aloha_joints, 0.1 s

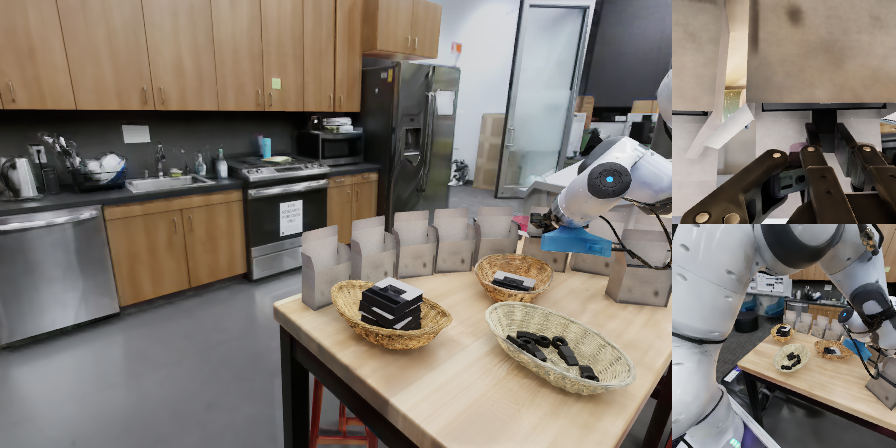R joints -32 28 -7 -97 -136 176 143, 634 -442 110, 60 -58 -55, 70 72 0, 17. Camera 77 516 423, 84 -45 -31, -47 -88 1
[-0.558, 0.488, -0.118, -1.696, -2.367, 3.077, 2.494, 0.20]

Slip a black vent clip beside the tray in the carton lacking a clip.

[-0.555, 0.476, -0.120, -1.718, -2.367, 3.070, 2.494, 0.00]
